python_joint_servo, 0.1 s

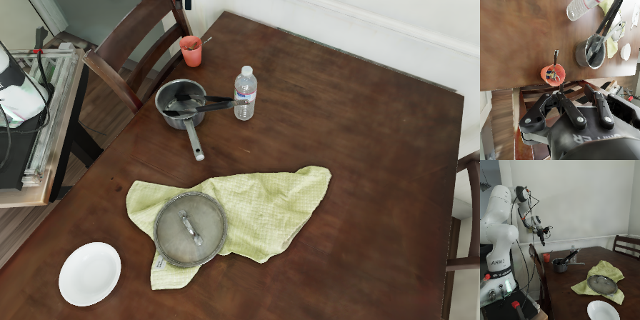R joints 39 26 -3 -102 -21 103 -108, 490 238 198, -9 -53 -84, -43 -74 52, 50. Camera 590 -560 705, 6 45 -89, 100 -7 3
arm.servo_j([0.677, 0.452, -0.061, -1.783, -0.367, 1.800, -1.885])
arm.gripper.move(0.050)

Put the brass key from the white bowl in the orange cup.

arm.servo_j([0.669, 0.483, -0.055, -1.741, -0.338, 1.769, -1.919])
